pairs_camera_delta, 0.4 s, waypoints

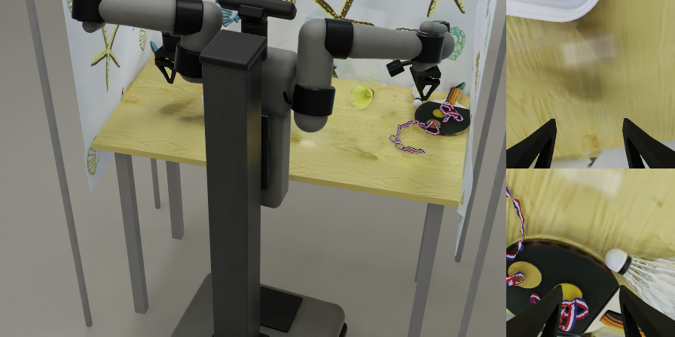R 491 -221 2348, 3 78 62, -8 -62 78, 48. L -222 -267 2315, 1 79 61, -43 55 -71, 55. Base. Camera 1332, 0 -79 -61

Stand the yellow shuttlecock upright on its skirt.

R: position x=-62 y=-30 z=+19 rotation rx=+0.8 ry=-16.6 rz=-18.0 grip=-5 | L: position x=+0 y=+0 z=+0 rotation rx=-0.1 ry=+0.0 rz=-0.1 grip=+1
